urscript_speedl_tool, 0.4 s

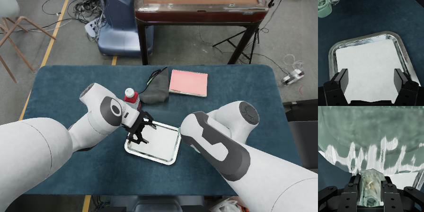R 137 729 182, -32 95 7, -22 0 -98, 22. L -39 739 178, 60 76 -26, -48 8 -87, 60. Camera 860, 0 92 39, 100 0 0

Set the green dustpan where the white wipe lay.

speedl(in_tool([-0.127, 0.061, 0.042, 0.00, 0.00, 0.00]), a=5) # right
rq_move(255) # right
speedl(in_tool([-0.010, 0.002, -0.034, 0.17, 0.16, -0.37]), a=5) # left
rq_move(75) # left
